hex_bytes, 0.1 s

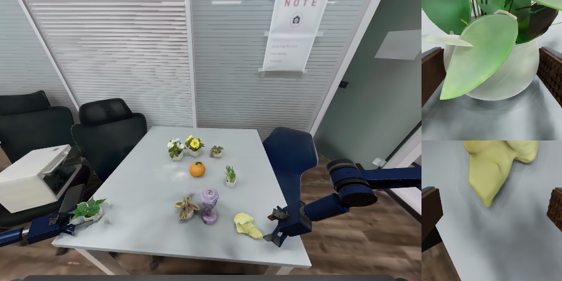R 221 589 271, -37 91 20, 49 0 87, 75. L -546 649 358, 79 31 54, 56 0 -83, 68. Base. Camera 668, 0 55 83, 100 0 0

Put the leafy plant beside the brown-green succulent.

80080080080080080000F83482881F7F88027EF2B2800800800
